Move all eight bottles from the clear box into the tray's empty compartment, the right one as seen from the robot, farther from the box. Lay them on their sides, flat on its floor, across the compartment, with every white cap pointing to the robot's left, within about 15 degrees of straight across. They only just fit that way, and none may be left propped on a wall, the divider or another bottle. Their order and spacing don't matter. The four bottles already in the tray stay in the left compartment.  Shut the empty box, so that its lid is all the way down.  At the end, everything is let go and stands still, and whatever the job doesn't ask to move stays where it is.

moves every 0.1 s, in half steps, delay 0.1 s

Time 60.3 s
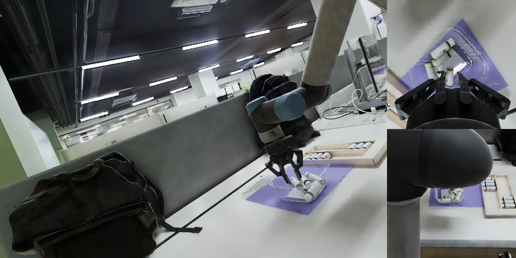C503 R565584430509600499402509515028

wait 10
R500502498498498490500
R500506494497498478500
R500510492496498476500
R500514492497498478500
R502522493496498484500
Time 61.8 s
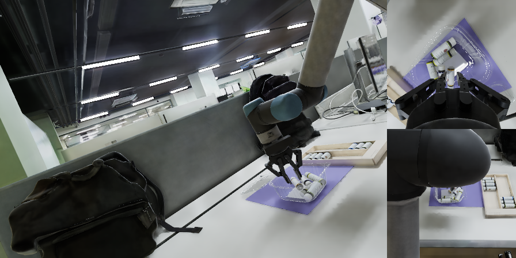C503 R565585430516599498402517514028

R502528493498500490500
R503528495
R503526495
R501520496
R499516496500502502500
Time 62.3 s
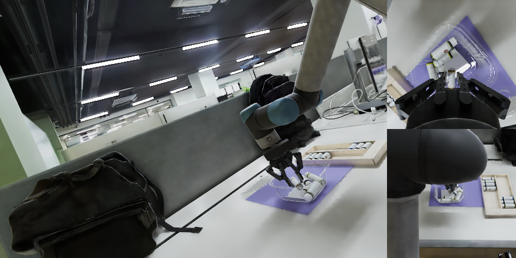C503 R566587430520598497403520514028

R499514496500506508500
R499514496501510514500
R499516496503514520500
R499516496504516524500
R499512496502512518500
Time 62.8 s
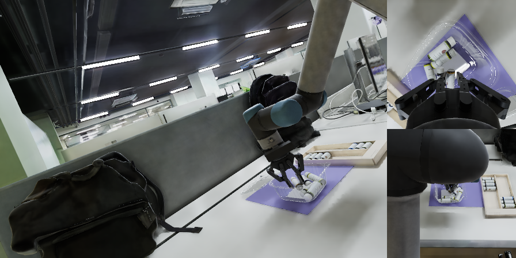C503 R565589430514599498403515518028

R500506498501508514500
R500504498502506508500
hold
hold
hold
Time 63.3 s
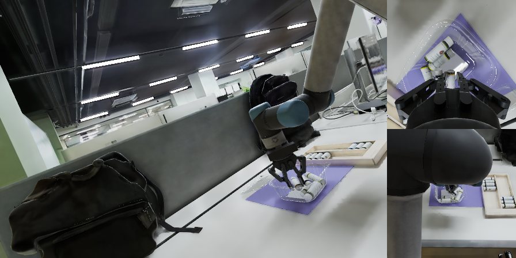C503 R565590429509600498403509522028

R501500498500500500472
R501498498500500500472
R502494500500500500472
R500490500
R500458500500500500478
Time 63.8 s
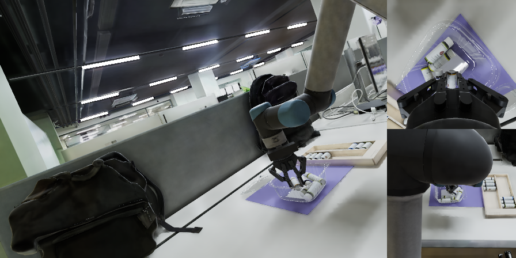C503 R565590429508600498403509522022

R500428500500500500478
R500400500500500500478
R500382502
R508372506
R513368509
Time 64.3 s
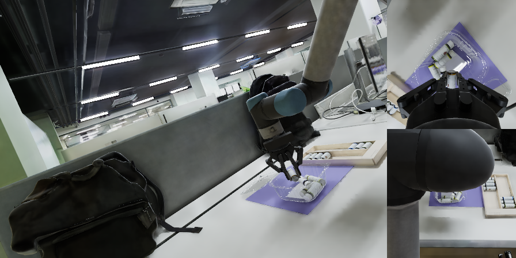C503 R565578429508600498403508522021

R513396509496458501490
R510428508492416500490
R506458507488376501490
R501478506486350501490
R501488504486336503490
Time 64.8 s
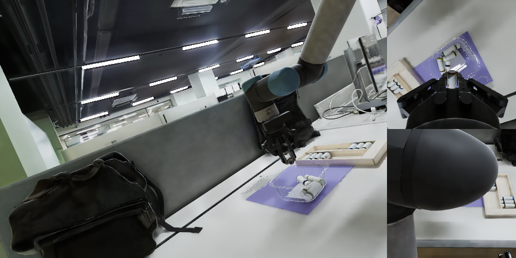C503 R567566430509600498401508487021

R499492504486328503490
R499496504486326503490
R499496502486324503490
R499498502484322504490
R499498502484320504490
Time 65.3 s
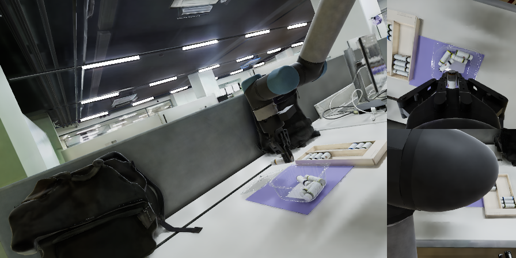C503 R567565430508600498446503416021

R500492502488360503490
R500486502492400502490
R499486502494438501490
R499488502498466500490
R499492502498482500490
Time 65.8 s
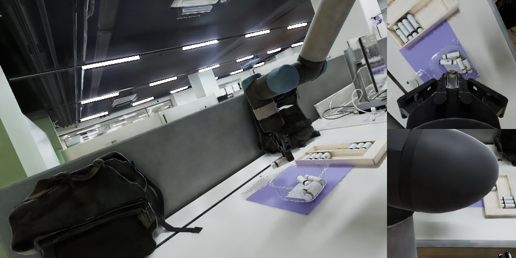C503 R567564430508600498501498400021

R499494502500492500490
R499496502
R499496502
R499498502
hold
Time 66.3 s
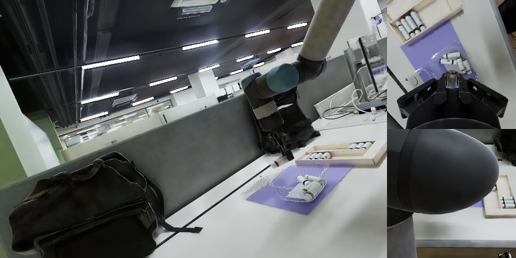C503 R567563430508600498504498400021

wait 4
R505502505498498499490
R522508521495494497490
R547514546490488494490
R581524575485480491490
R617532598479474489490
R651540619472466488490
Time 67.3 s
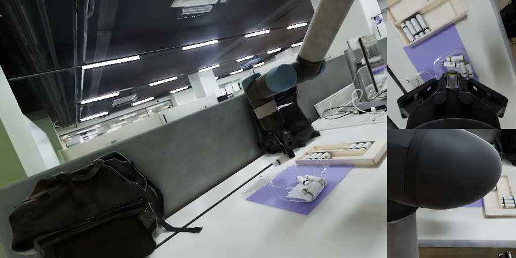C503 R573564436511599495510494401021

R683548630466462488490
R708554631461458491490
R669544598468468494490
R681548591464466497490
R690550582463466501490
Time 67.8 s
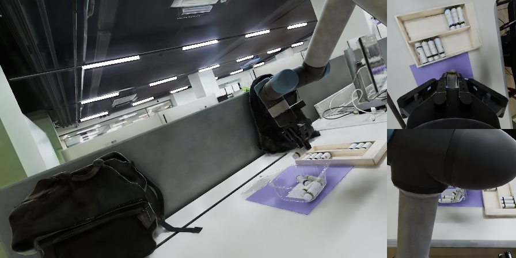C503 R599570454518597482527477407021

R705554579460464504490
R709554569460464506490
R699552555461466508490
R671544542467472508490
R630536527475480508490
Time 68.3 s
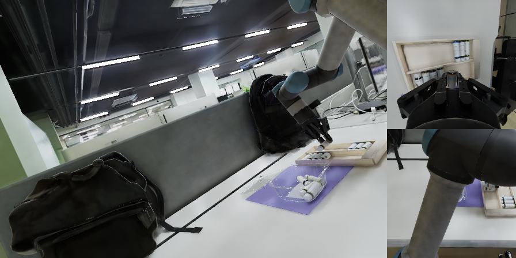C503 R628577465521592467544461419021

R586526516483488506490
R553518507489494505490
R529512501494496501490
R516510500
R508508498
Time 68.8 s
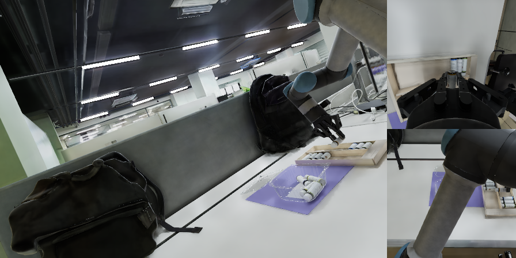C503 R638579468521590462550457425021

R506508499
R504506499
R502506500
hold
hold
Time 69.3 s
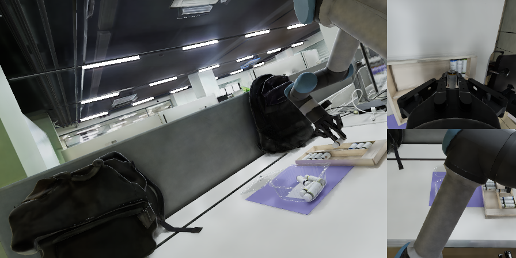C503 R639580467521590461550456425021

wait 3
R509502504497500505490
R517506510496500507490
R519508512494500508490
R524512515492500510490
R529514517493498512490
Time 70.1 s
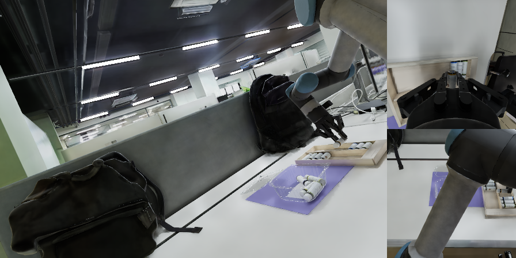C503 R640581469519590460551456426021

R524512515494498510490
R519514510496498507490
R512518505
R509518504
R509518504
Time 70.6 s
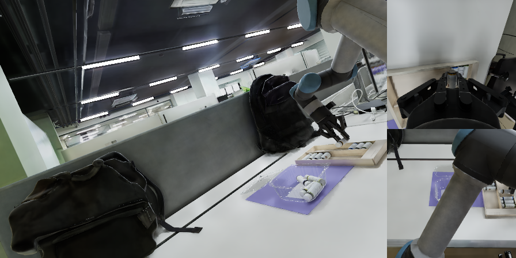C503 R644583470516589458553456427021

R509518502500500500490
R507518502503500497490
R504518499504500493490
R501520498506500490490
R500520494507500488490
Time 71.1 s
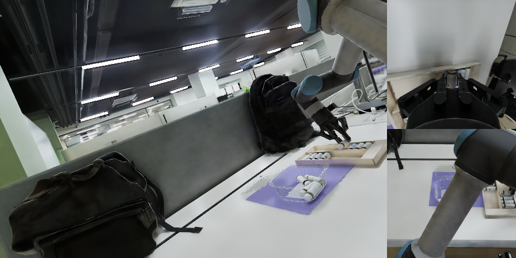C503 R645586471517590459552457427021

R496522493507500488490
R496518493506500490490
R497512495502500493490
R495506497501500498514
R495502497500500498507
